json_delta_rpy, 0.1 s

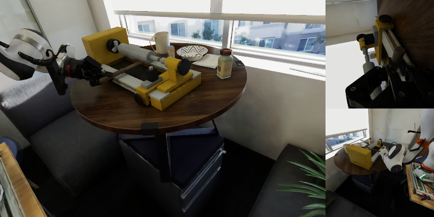R 514 11 69, 49 -84 -24, 1 28 -96, 20. Camera 218 -588 370, 54 59 -60, 67 -73 -11

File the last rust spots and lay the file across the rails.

{"arm": {"position": {"x": 0.4, "y": -0.2, "z": 0.2}, "rotation": {"roll": -0.1, "pitch": 0.1, "yaw": -0.1}, "grip": 0.00}}
